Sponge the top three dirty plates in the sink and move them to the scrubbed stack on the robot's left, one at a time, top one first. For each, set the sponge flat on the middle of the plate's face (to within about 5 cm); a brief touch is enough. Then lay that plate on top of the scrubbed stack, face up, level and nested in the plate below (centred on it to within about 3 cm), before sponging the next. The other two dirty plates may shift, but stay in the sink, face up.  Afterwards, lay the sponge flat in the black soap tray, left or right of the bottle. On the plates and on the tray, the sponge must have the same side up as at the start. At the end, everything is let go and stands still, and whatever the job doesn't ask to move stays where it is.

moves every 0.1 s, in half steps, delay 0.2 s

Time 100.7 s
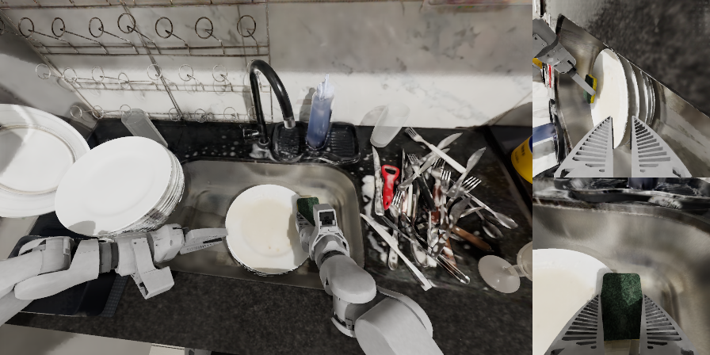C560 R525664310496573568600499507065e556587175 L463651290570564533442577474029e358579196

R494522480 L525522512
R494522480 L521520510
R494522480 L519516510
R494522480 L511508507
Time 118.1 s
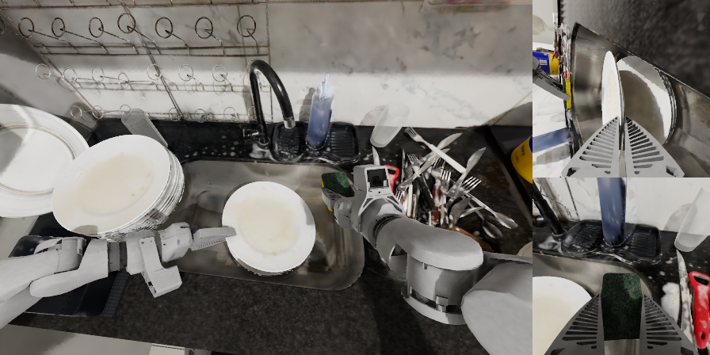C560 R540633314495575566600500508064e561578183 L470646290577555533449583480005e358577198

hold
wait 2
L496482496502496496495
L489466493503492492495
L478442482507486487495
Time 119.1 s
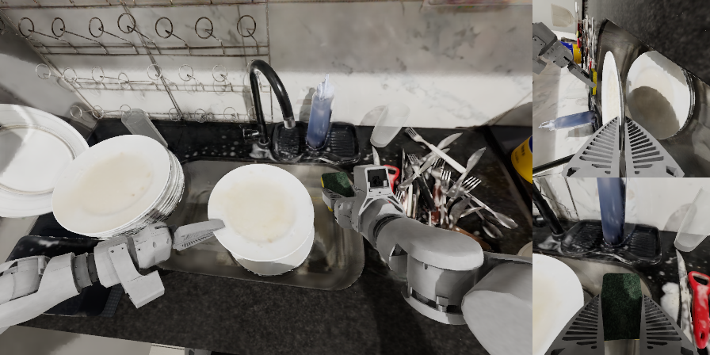C560 R541633314495575566600500508064e561578183 L463625290577541550464591481005e349578181

L465418465503466492495
L457426472503466494495
L448434477501466494495
L430454486502466496495
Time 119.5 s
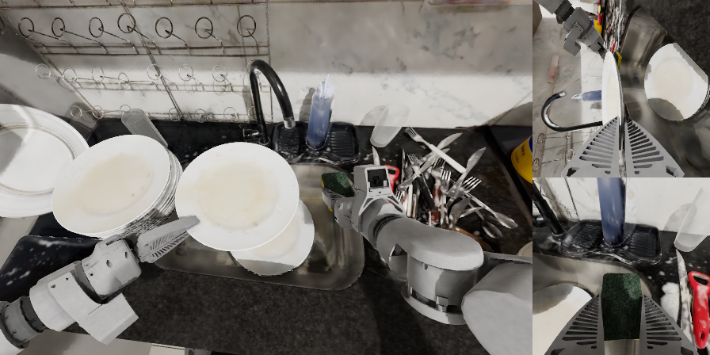C560 R541633314495575566600500508064e561578183 L455605286565533569476594477005e345578162

L419468492502466498495
L403490497498466500495
L394500502496468500495
L386512505496468500495
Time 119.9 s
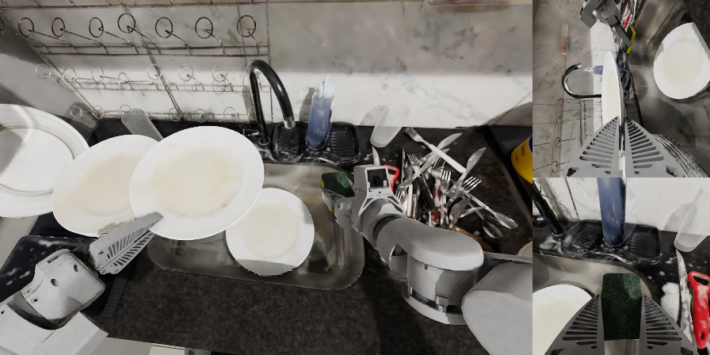C560 R541633314495575566600500508064e561578183 L438597285547531583484595474005e346579148

L386514507498468502495
L384514507498468502495e499488464
L382510507498468500495e498488474
L398516506498472502495
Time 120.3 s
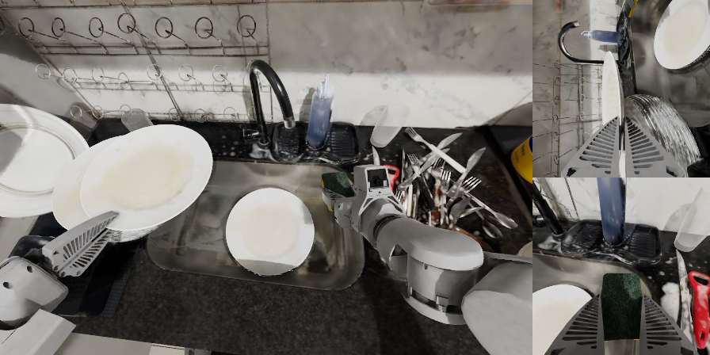C560 R541633314495575566600500508064e561578183 L415599287527533591491594469005e347579138

L414520506498478502495
L444532505498488502495
L466538503498494502495
L488532499
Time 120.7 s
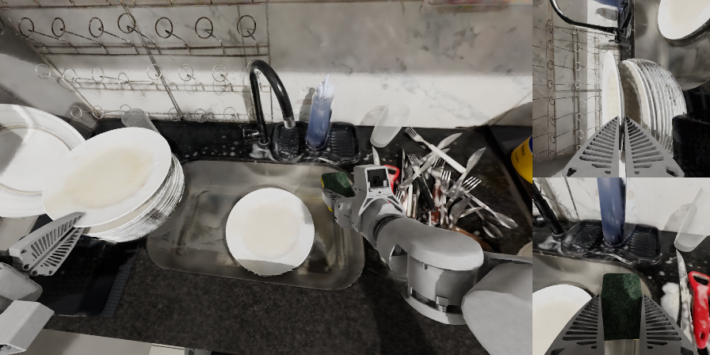C560 R541633314495575566600500508064e561578183 L397602288512534593495594466005e347578134

L500522498
L502510500
L500506500
L500504498
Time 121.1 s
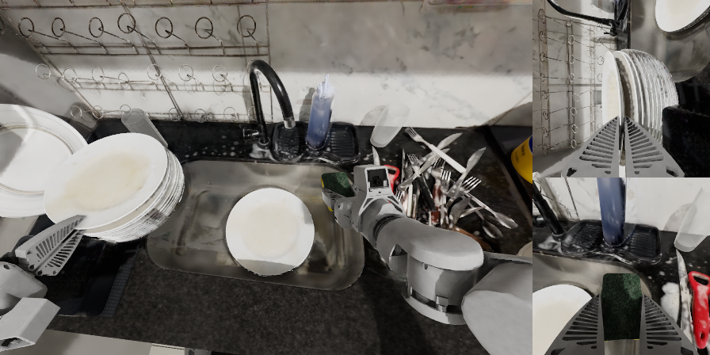C560 R541633314495575566600500508064e561578183 L396607289511535593496594466005e348578133

L500504498
L500504498
L500504498
hold
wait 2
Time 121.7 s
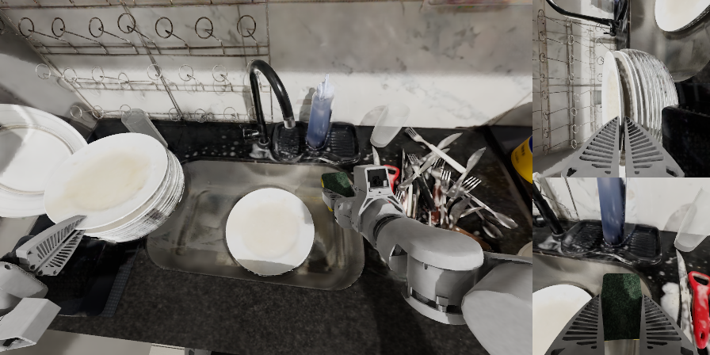C560 R541633314495575566600500508064e561578183 L396607288511535593495594466005e348578133

L500496500500500500519
L500490500500500500519
L499490488498500500515
L498500474
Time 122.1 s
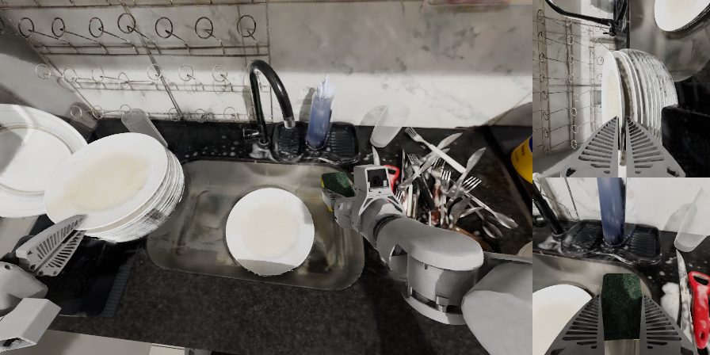C560 R541633314495575566600500508064e561578183 L396606288511534593495594466021e348577132

L497502464496500500500
L496504460
L498504458496500500500
L496502458494500501500
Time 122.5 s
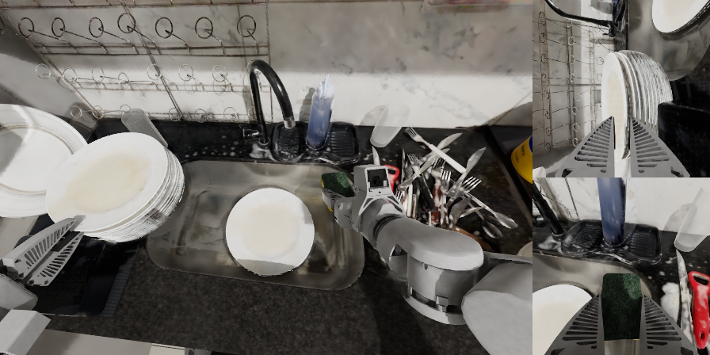C560 R541633314495575566600500508064e561578183 L395606283511536593494593464024e347575128

Re510494495 L523504466490506501500
Re510494495 L552508471486510501500
R504494504 L586502480482516502500
L605494488482520504500e471508593
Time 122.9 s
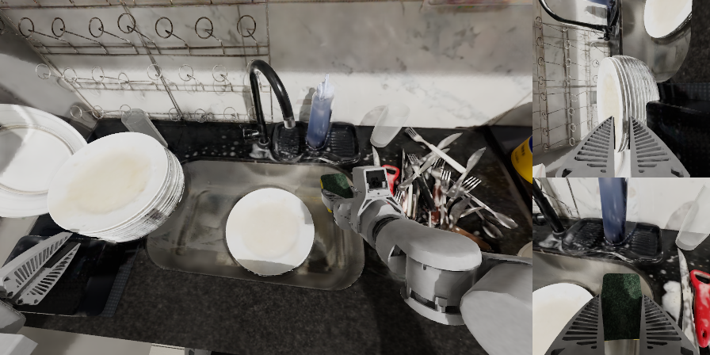C560 R541633314495575566600499508064e562578182 L399607275514543589492590458024e346572127

R485508495 L606490496485524507500e470506611
R469520491 L599496501485524507500
R432544480 L585504508487526507500
R407562473 L572508515489528507500
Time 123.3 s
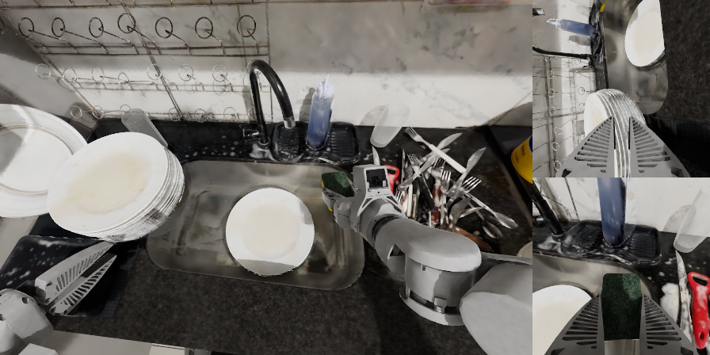C560 R539634314496575566600499508064e560579182 L421609271525556579481583447024e342573143

R393570468 L564524518489532509500e480472586
R395570470 L556528521491534509500e480462584
R395570470 L544532524493534511500
R395568468 L541536526493534511500
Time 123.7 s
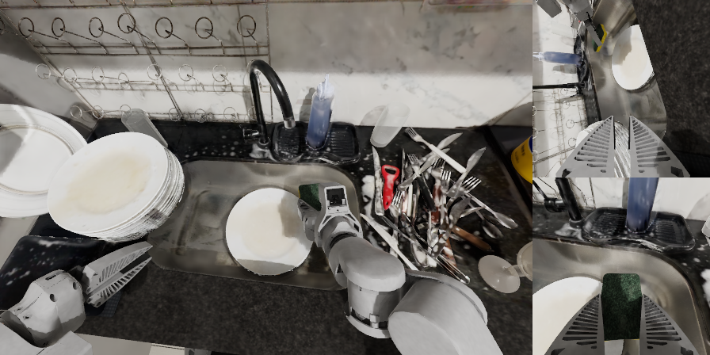C560 R520646309496575566600499508064e552587179 L435615273539565566465576446024e340571161

R399566469 L537540529493536509500
R403566473 L533538533495536509500e501468578
R430566483e444530481 L529538535495536509500e510474583
R453566490e452524484 L526534540497536508500
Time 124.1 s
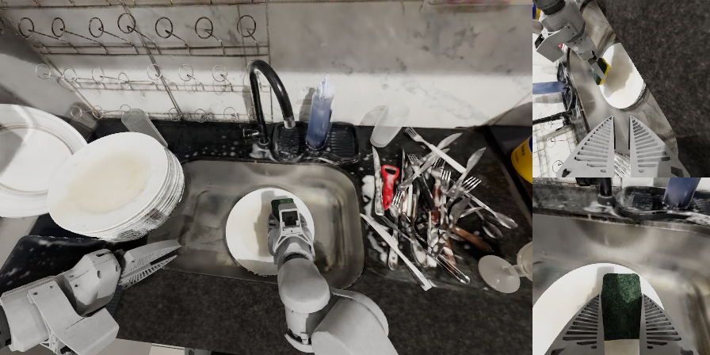C560 R500658304495575566600499508063e542594176 L445626276550572549447570452024e340567177

R471554491 L530530539497536506500
R485538489 L536530539495536507500
R497526494 L527520536496528504500
R499526492 L523506530500522502500
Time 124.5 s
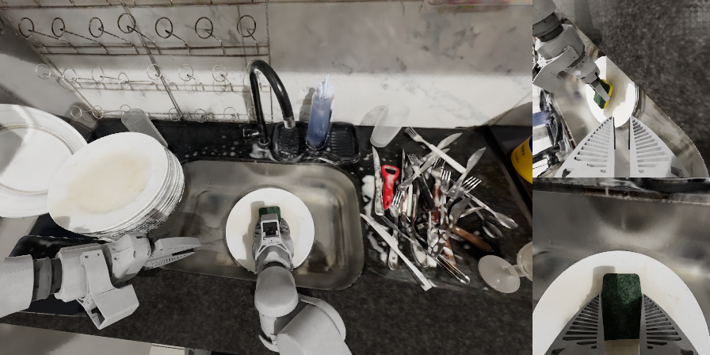C560 R494667304495575566600500508063e535598175 L450637280556578530431563464024e345565192

R499518494 L514500517500512500500
R499514492 L507492511
R499512492 L502496504
R499512492
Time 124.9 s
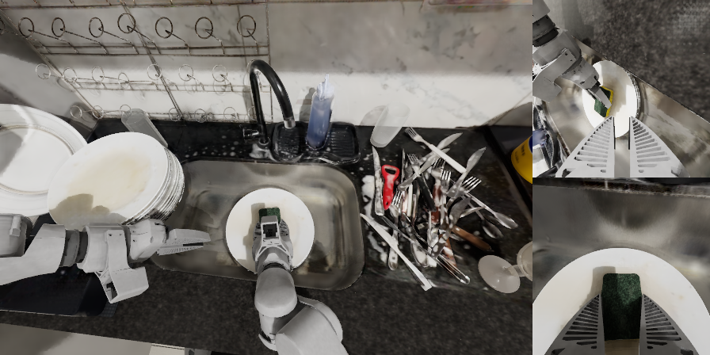C560 R494669304495575566600500508063e535598174 L453638284558578525427563471024e350565201

R499512492
R499510492
R499508494
R499508494
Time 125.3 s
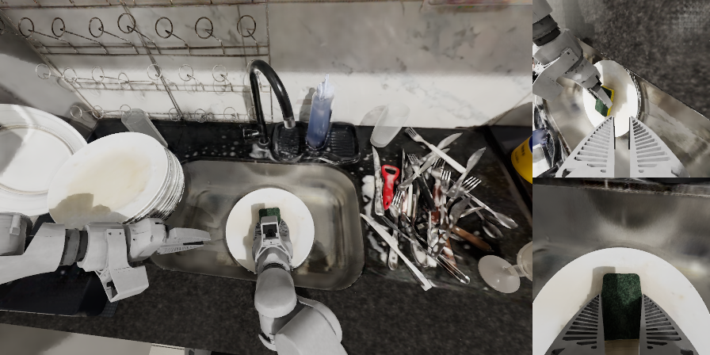C560 R494669304495574567600500508063e535598174 L453638284558578524427563471024e351565202

R508494497 L506506501500500500507
R514482503 L510516503500500500507
R546466516 L513522505
R571454531 L513522505
R594464537 L515522505
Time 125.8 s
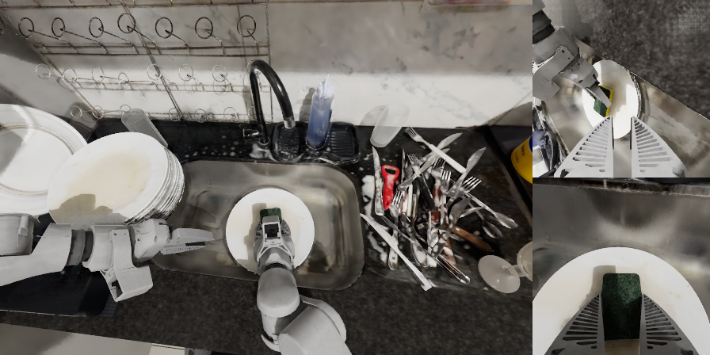C560 R497667304495576565600500508063e538596175 L455641285558578524428563471029e352566202

R604478536 L515524507
R600490533 L515524507
R587494530 L515522507
R554504519 L515522505
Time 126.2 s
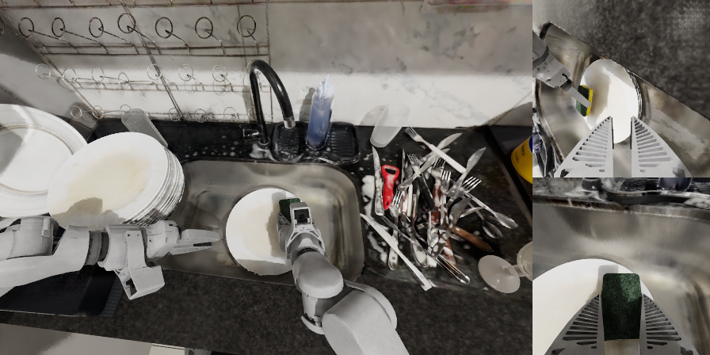C560 R515663310494576565600500509063e545592178 L458646286558578524428563471030e355568204

R527512511 L515522505
R506520503 L513522505
R502522498 L513520507
R501524494e489512489 L506512503
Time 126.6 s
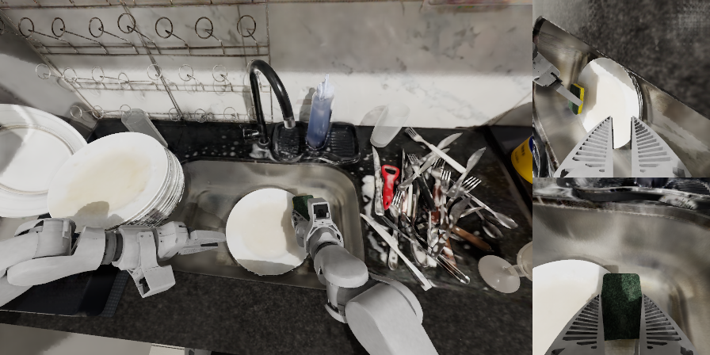C560 R522665312495575566600500508063e548591178 L461651286558578524428563471030e357570205

R499532488e489512487 L502502502
R497534484
R496536482
R494532480
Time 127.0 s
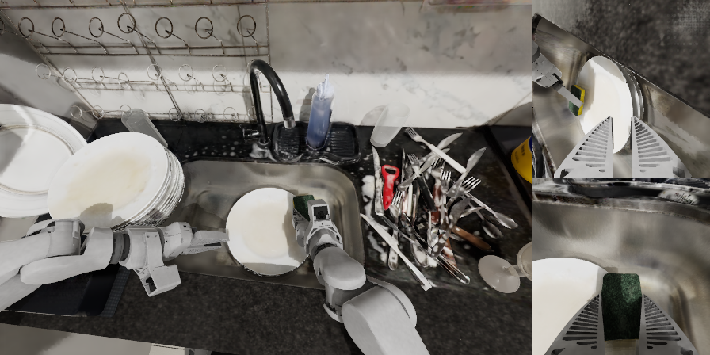C560 R523668313495574568600499507063e546592177 L462652287558578524428563471030e358571205

R494528480
R492526479
R492526479
R492524479
